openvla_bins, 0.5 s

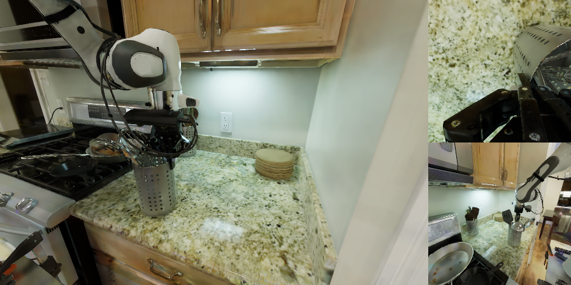R -131 67 523, -1 94 33, -97 -9 21, 4. Camera 404, 2 -94 -33

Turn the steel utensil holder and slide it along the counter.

128 127 129 128 128 128 64
